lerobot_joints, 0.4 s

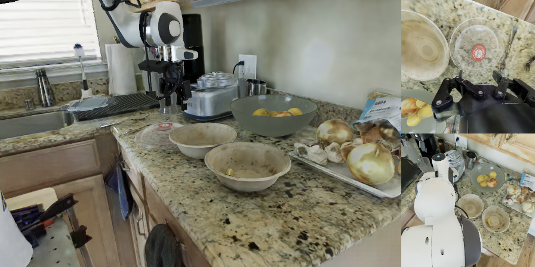R joints 26 34 7 -98 -5 132 27, 570 362 94, 0 0 -100, -16 99 0, 88. Camera 108 -485 360, 52 78 -36, 82 -57 -5
{"j1.pos": 25.8, "j2.pos": 33.8, "j3.pos": 7.5, "j4.pos": -97.7, "j5.pos": -5.5, "j6.pos": 132.4, "j7.pos": 26.7, "grip.pos": 99}

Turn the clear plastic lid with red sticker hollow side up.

{"j1.pos": 28.2, "j2.pos": 41.1, "j3.pos": 4.2, "j4.pos": -94.5, "j5.pos": -7.8, "j6.pos": 140.7, "j7.pos": 32.6, "grip.pos": 99}
